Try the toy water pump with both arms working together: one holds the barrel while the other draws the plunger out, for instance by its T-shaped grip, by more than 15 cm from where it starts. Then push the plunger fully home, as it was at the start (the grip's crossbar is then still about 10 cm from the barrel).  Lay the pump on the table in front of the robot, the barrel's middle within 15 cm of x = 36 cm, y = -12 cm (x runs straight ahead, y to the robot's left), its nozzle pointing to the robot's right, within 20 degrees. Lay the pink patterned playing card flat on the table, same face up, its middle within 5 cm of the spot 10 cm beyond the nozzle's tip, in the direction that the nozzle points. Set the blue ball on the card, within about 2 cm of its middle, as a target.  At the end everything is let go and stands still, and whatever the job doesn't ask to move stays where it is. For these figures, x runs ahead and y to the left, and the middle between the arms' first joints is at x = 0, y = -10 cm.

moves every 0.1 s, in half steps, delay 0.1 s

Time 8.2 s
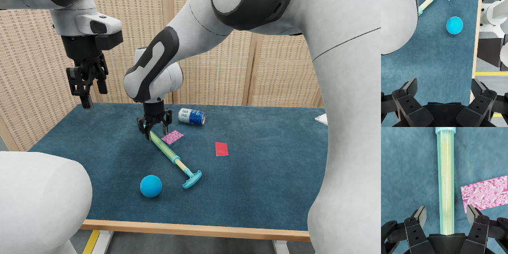C533 R471627420501600497580501560062e537505342 L444564371500600499495499400085e440479253

R488538521504504502500
R486536521506504502500
R486536523506504502500
R486536521504504502500
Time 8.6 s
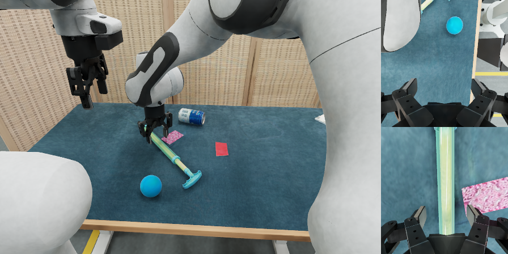C533 R471630420501600498580501560062e536506343 L444564371500600499495499400085e440479253

R486534521504506502500
R486530521504506502500
R484524523506506502500
R484522523506504502500
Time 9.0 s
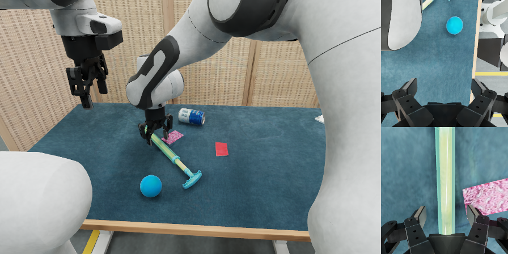C533 R471632419501600497580501560062e536507344 L444564371500600499495499400085e440479253

R484520523506504502500
R485518519
R489514513
R490508507
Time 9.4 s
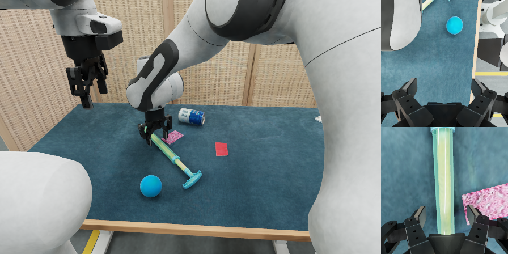C533 R470634422500600499581500559062e535509345 L444564371500600499495499400085e440479253

R496502504
hold
R504494500
R504494498
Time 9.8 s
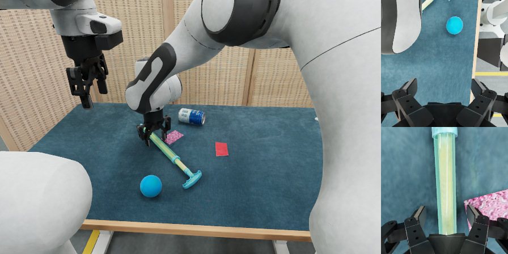C533 R469635423500600500581500559062e534511345 L444564371500600499495499400085e440479253

R504496496
R504496496
R504496496
R504496496
R504496496
R504496496
R504496496
R504496496
R504496496
R504496496
R504496496
R504498496
R504498494
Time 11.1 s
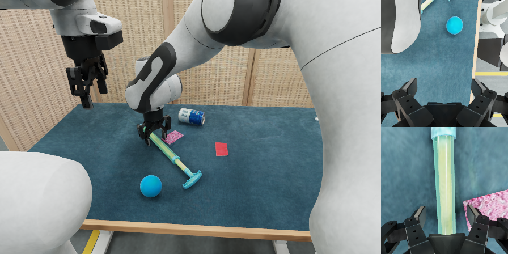C533 R469635423500600501581500559062e534511345 L444564371500600499495499400085e440479253

R504500494
R504500496
hold
hold
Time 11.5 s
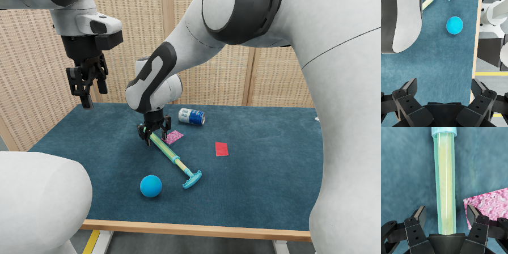C533 R469635422500600500581500559062e534510345 L444564371500600499495499400085e440479253

hold
hold
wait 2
R498500500498500500460 L500500500500500500465
R498500500498500500460 L500500500500500500465
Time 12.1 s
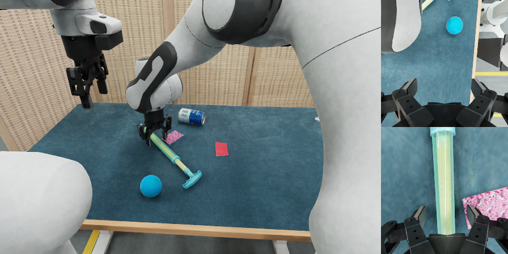C533 R470635422500600500581500559062e534510345 L444564371500600499495499400085e440479253

R498500500498500500460 L500500500500500500465
R498500502500500500460 L500500500500500500479
R498504500500500500470 L500500500500500500494
R498506500500500500477
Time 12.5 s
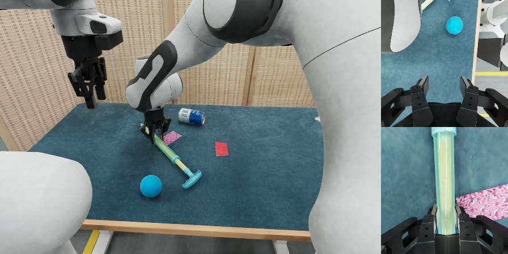C533 R470634422500600500581500559023e535510345 L444564371500600499495499400050e440479253

R496506500500500500477
R496506502500500500477
R496506502
R496506502
R496506502
R496504502
R496490502
R496476502
R496448502
R498420502
R502398502500502500490
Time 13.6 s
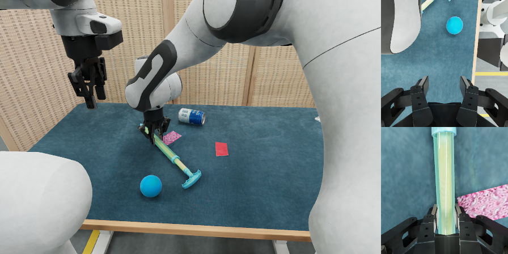C533 R469633422500600499581500559023e535509344 L444564371500600499495499400050e440479253

R506382500500504502490
R510398493500522502490
R513418485498538502490
R516444473498550504490
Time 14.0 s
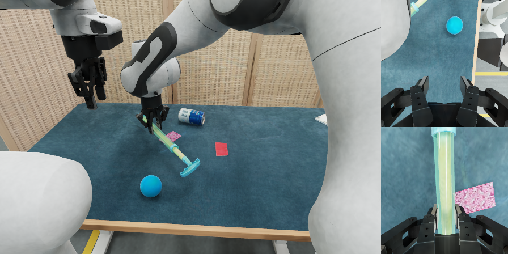C533 R469620423501600501583498556023e536504341 L444564371500600499495499400050e440479253

R521460462496556504490
R525470456498558502490
R529470456498560502490
R529470456500560502490
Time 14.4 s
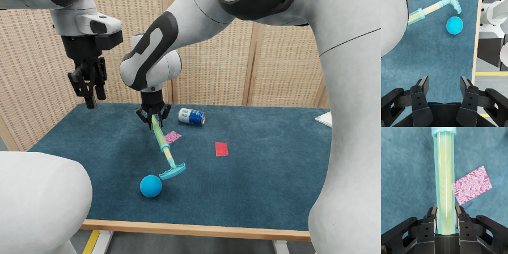C533 R471616421501600500595499532023e538500338 L444564371500600499495499400050e440479253

R527470456500560504490
R525472456502560504490
R525474456502560506490
R525476456504560506490
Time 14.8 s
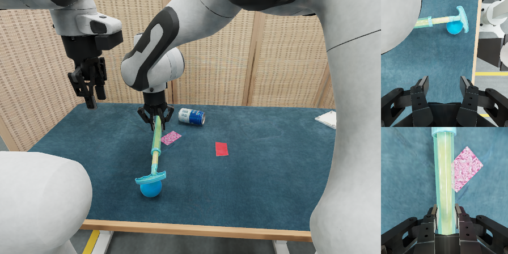C533 R474615416502600499600498504023e538496335 L444564371500600499495499400050e440479253

R527476456502560506490
R527476456502560504490
R527476456502560504490
R525476458504560506490
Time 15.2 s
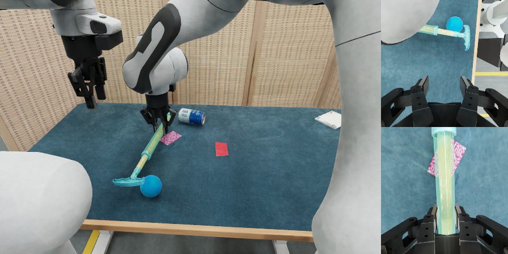C533 R477615411503600499597497475023e539493331 L444564371500600499495499400050e440479253

R523478458504560506490
R525478456502560506490
R525478456502560506490
R525478458502560506490
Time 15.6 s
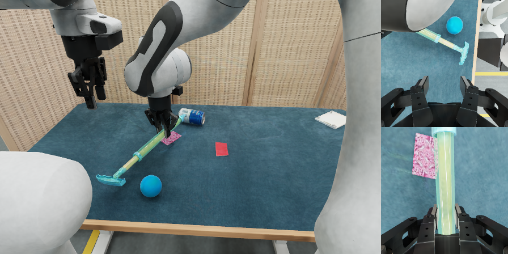C533 R480615406503600499586497449023e539490327 L444564371500600499495499400050e440479253

R525476458504560506490
R525476458505560508490 L500504504
R523476458505560508490 L498508506
R525476456503560508490 L496524520
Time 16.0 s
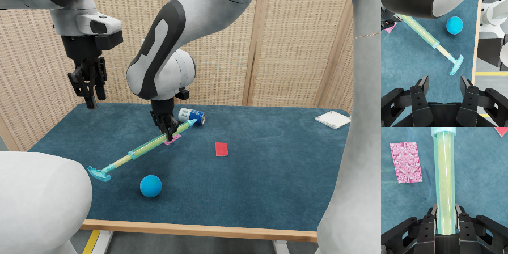C533 R483615402503600499568497427023e540487323 L444564371500600499495499400050e440479254

R525478458502562506490 L493540535
R523478458502562506490 L490562551
R523478458505562508490 L485578559
R521478458505560508490 L483588564
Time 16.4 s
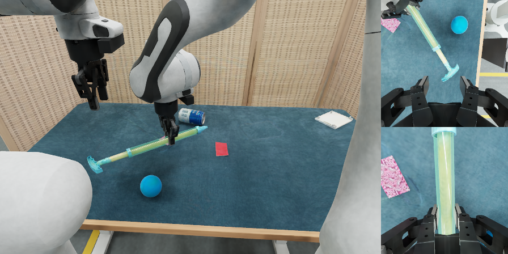C533 R486615397503600499544497410023e541485320 L444568375500600501495501400050e440478258

R523478458505560508490 L481592564
R523478458503560508490 L479590562
R523476458503560508490 L479588560
R519476464503552508490 L478588556498504502500
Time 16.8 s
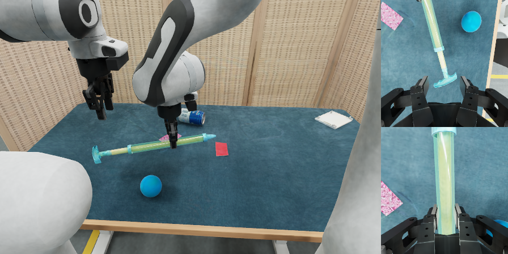C533 R489615393504600499517498402023e543483317 L443580383501600500496500400050e440474271

R516478469505544508490 L478588552
R508478477505530508490 L481594542
R505480482503518508490 L483592533
R501480488503512508490 L484572523
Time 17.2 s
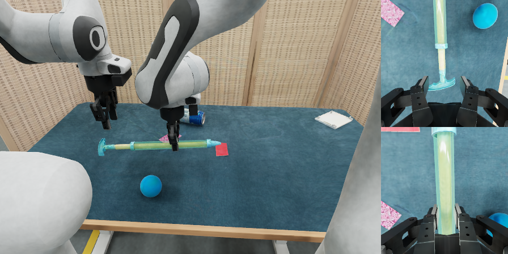C533 R491615389504600499499499400023e544481314 L442593388501600500496500400050e440472285

R501480490503510508490 L485564515
R499480492503508508490 L487556511
R499480490503508508490 L487550509
R501482490503506508490 L488544505
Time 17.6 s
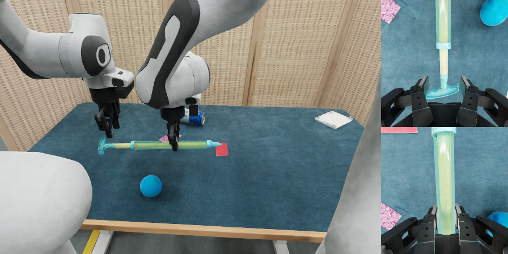C533 R491614389503600499497499400023e545481313 L441602390500600499496499400050e441472294

R501486492502504504490 L488542503
R502492494 L488538501
L488536499
L490534499
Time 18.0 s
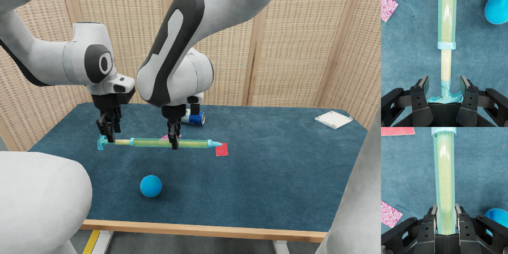C533 R492611388500600500495500400023e546479311 L441606391500600499496499400050e441473298

R498506504 L490532499
R498506504 L490530499
R498506504 L490528499
R498506504 L490524499
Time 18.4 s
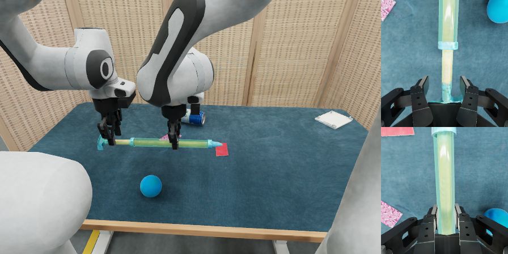C533 R492611387500600500495500400023e546479310 L441609391500600499496499400050e441473301

R498506504 L490518499
R498506504 L490514499
R498506504 L490512499
R498506504 L490512499
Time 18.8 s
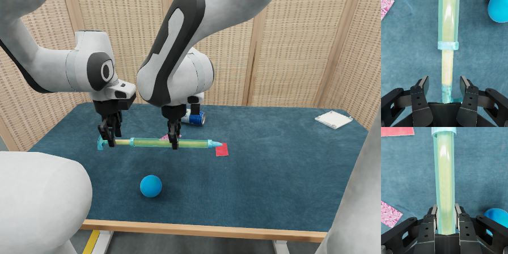C533 R492611387500600500495500400023e546479310 L441610391500600499496499400050e441473302

R498506504 L490512499
R498504504 L490512499
R498502506 L494508498
R496500506 L496504498
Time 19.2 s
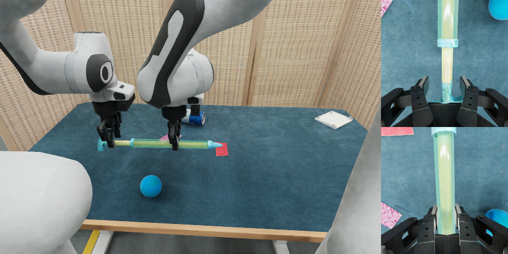C533 R492612387500600500495500400023e546479311 L440611391500600499495499400050e441473302

R496498506
R496496504
R498498504
hold
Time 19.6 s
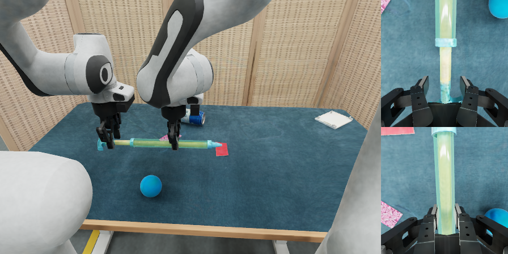C533 R492612388500600501495501400023e546479311 L440612391500600499495499400050e441473303

hold
hold
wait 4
L502498500502500500460
L502498500502500498460
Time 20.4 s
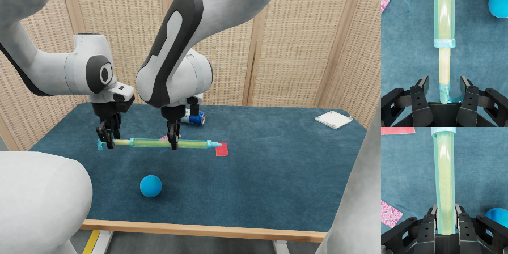C533 R491612388500600501495501400023e546480311 L440612391500600499494499400049e441473303

L502498500502500498460
L502498498500500498464
L502500498500498498479
L502498498500498498484
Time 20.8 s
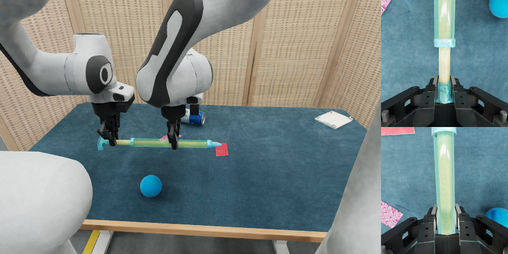C533 R491612388500600500494500400023e546480311 L440612391500600500494500400016e441473303

L502498498500498498484
L502498498500498498484
hold
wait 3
L486498501
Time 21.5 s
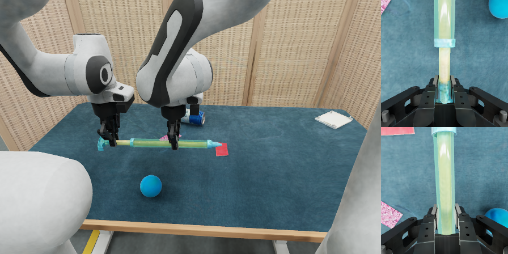C533 R492612388501600500494500400023e546480311 L440612391500600499495500400016e441473303

L472498502
L444498504
L420498504
R504502498 L402500506
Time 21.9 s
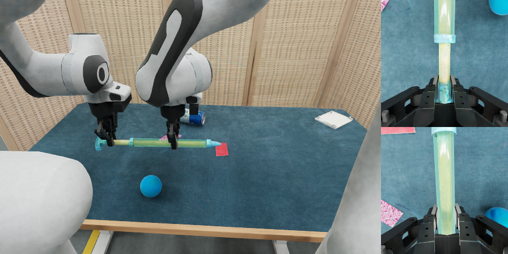C533 R491612388500600500495500400023e546480311 L436612391501600500495500400016e440473303

R508502499 L394500508
R510502501 L393500512
R510502501 L395500516
R510502501 L395504518
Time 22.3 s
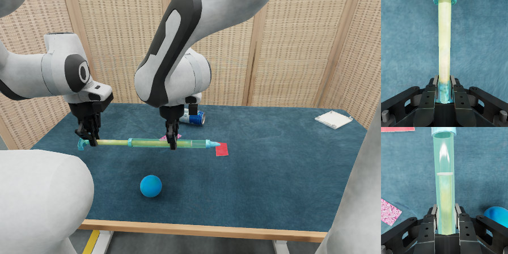C533 R490612388500600500496500400023e546480311 L422611390501600501496501400016e438473303

R510502501 L395508518
R508502501 L393512518496502502490
R508502499 L393514516494502502490
R504500500 L397516514494502502490
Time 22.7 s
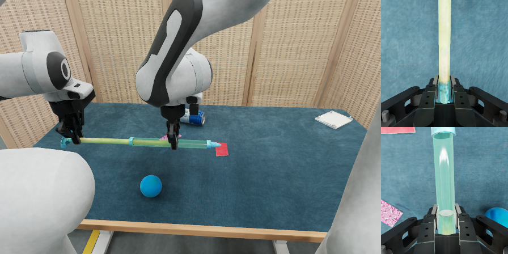C533 R491612388500600500495500400023e546480311 L408610391501600503496503400016e435474304

R502500498 L403516514492502503490
L425516514492502501490
L443516513492502501490
L469516512492502501490
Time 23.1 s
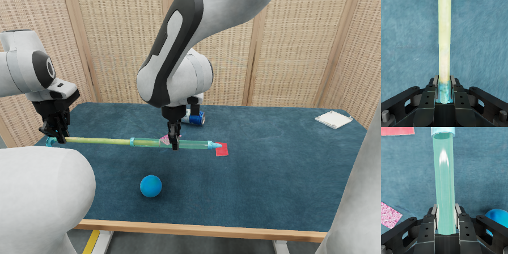C533 R492612388501600500495500400023e546480311 L397610392501600503496503400016e433475306

R496498500 L487516511492502501490
R496496500 L515516507492502501490
R496496500 L539516505492502501490
R496496498 L567516505492502501490
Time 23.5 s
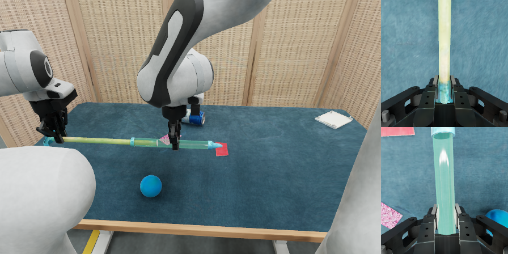C533 R492613388501600500494500400023e546480311 L395610392501600503495503400016e433475307

R492496499 L594516501492502503490
R490494499 L612514495492500503490
R486494497 L618512491494500502490
R486494497 L615506489
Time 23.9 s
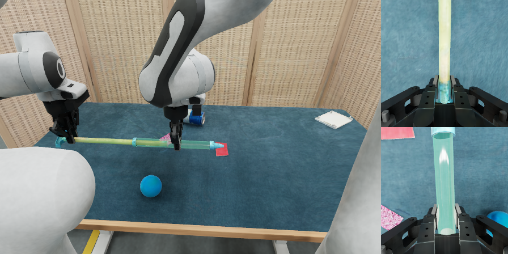C533 R493613388501600500493500400023e546480311 L406611393502600501494502400016e435475307

R486494497 L609504487
R486494497 L608502490
R488496499 L608502490
R492496501 L604502492
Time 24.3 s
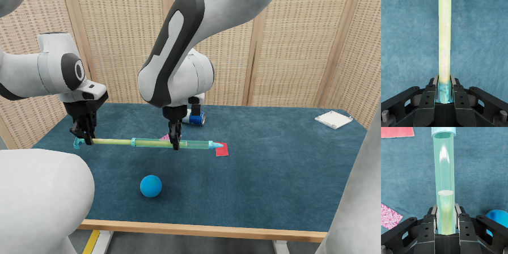C533 R492612388501600500494500400023e546479311 L421611392503600500494501400016e438474305

R494498502 L602502494498498506490
R496504502 L586508495498498506490
R498510502 L574514496498498506490
R498534502 L554538498
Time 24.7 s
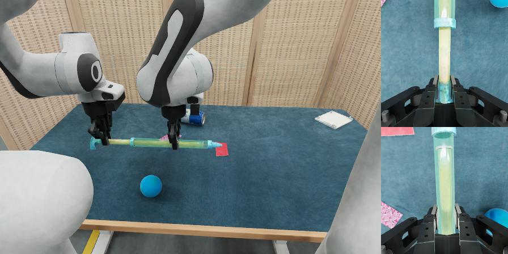C533 R492612388501600500494500400023e546479311 L435611391503600500494500400016e440473303

R498558502 L538560499
R498580500 L526582500
R502592500 L520596502
R504590502 L518594505
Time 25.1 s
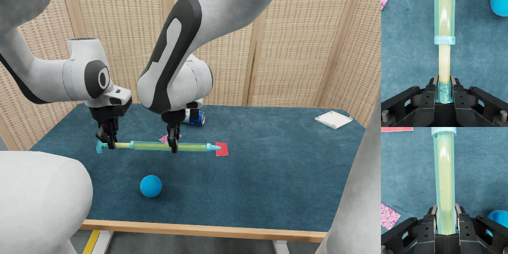C533 R491617388500600501495501400023e544481313 L438616390502600501495501400016e441474305

R504580504 L519586507
R506568504 L521572508
R506556506 L519560511
R507546508 L519550513
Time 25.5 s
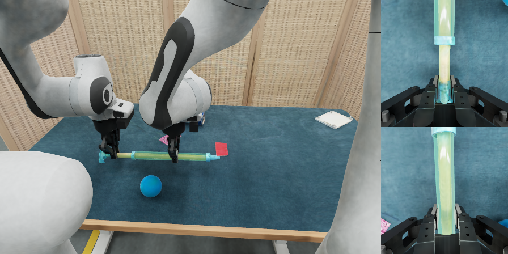C533 R491626387500600501496501400023e540484318 L438625389501600501495501400016e441476314

R505536508 L519540513
R505534508 L519538513
R505536510 L519540515
R507538510 L519542515
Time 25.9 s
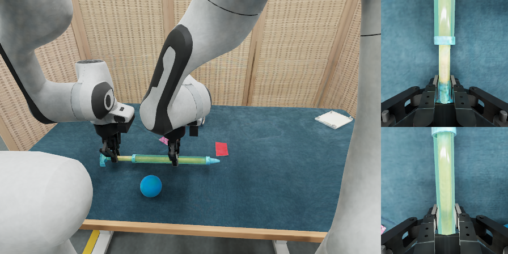C533 R491629387500600501496501400023e539486319 L438628389501600501495501400016e441477317

R507536510 L519540515
R507534510 L519538515
R507532510 L519538515
R505528510 L519534515
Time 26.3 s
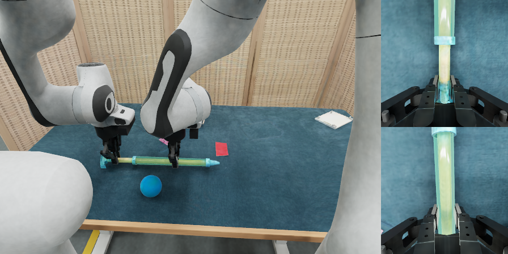C533 R491631387500600502495502400023e538486320 L438630389501600501495501400016e441478319

R505526512 L519530515
R505524512 L519528515
R505522512 L519526517
R505522512 L519526515
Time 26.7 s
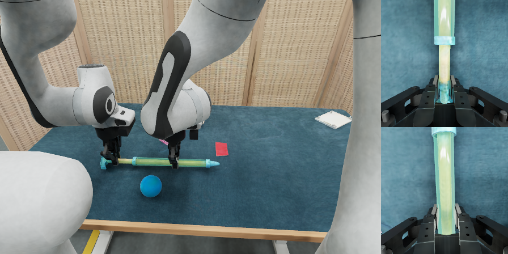C533 R491632387500600501495501400023e538487321 L438631389501600501495501400016e441479320

R505522512 L519526515
R505520510 L519524515
R505516508 L517520511
R502510504 L511512507
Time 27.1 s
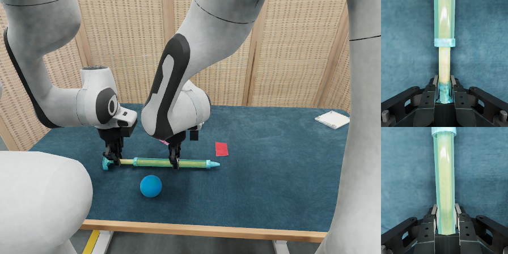C533 R492634388501600501495501400023e537488322 L440633390500600500495500400016e442480322

R498504500 L506508502
R498504496 L504508498
R498504496 L504508496
R498504496 L504508496
R498504496498500502533 L504508496498500500534
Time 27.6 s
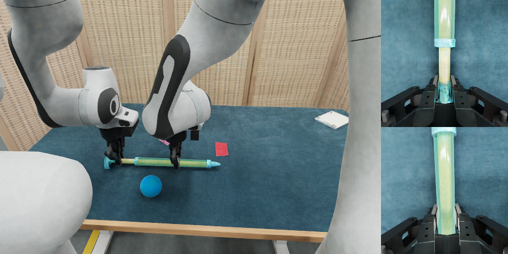C533 R492634389501600501494501400023e537488323 L440633391500600500495500400016e442480323

R498504496498500502533 L504508496498500500534
R498504496498500502533 L504508496498500500534
R500504496498500500524 L502506496500500500525
R504500500500500500511 L494500498500500500514
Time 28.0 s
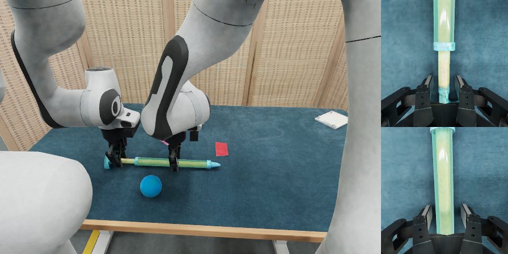C533 R491635388500600500495500400051e537489323 L442635391501600499494499400042e442481324

R506496502 L490494499
R506494504 L488490499
R508494501 L488490499
R508494501 L490492497
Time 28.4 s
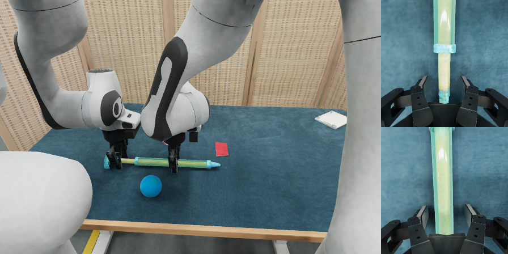C533 R491635388500600500495500400056e536489324 L442635391501600499495499400050e442481325

R506494502 L492492497
R504494500 L496492496
R504494498 L498492496
R502494498 L500492496
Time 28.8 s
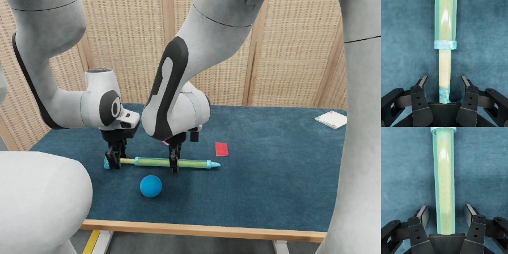C533 R491635388500600500495500400056e537489324 L441635391500600500496500400050e442481325

R502480498 L500480494
R502464498 L499468492
R502438496 L504446494
R504414494 L506426496
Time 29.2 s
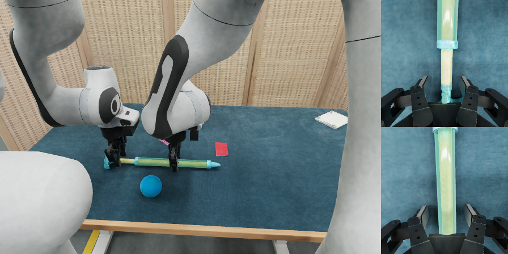C533 R491633389499600501494501400056e537488323 L441632392501600500495500400050e442480323

R511398487 L523424512500492502500
R517390485 L540428527500484502500
R536396479 L557450542500472502500
R552406474 L572470555498466502500
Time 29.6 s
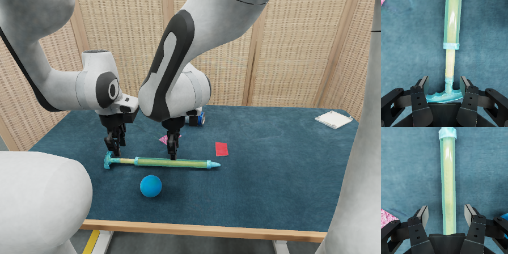C533 R490620390499600501494501400056e542483316 L443621395501600501500501400050e442476315

R574422468 L579490564496462502500
R587434463 L582504568496460502500
R599448460 L580516572494460502500
R603454458 L578524576494460502500
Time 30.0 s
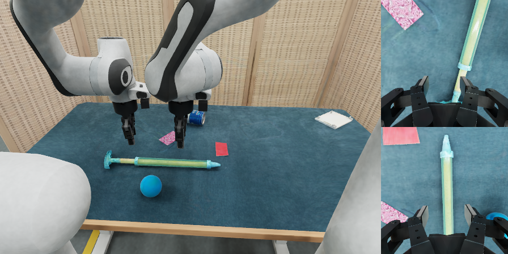C533 R498608389499600501494501400056e550477308 L453615402501600502519502402050e444477314

R605462458 L576528576494460502500
R605466458 L576528578494460502500
R605468458 L576528578494458502500
R607468458 L578526578496458502500
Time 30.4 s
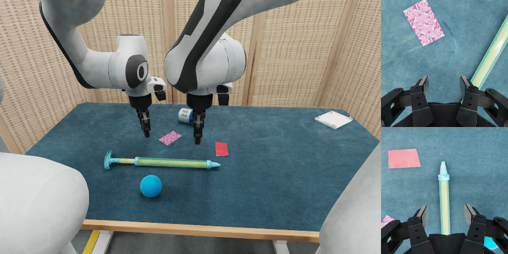C533 R512603386498600500494500400056e558474299 L464616412501600502538501407050e447480322

R607468458 L578526578496458502500
R605470458500498494500 L578526576496460502500
R579476464500498494500 L559526556494470502500
R572480466502498494500 L552530552496472502500
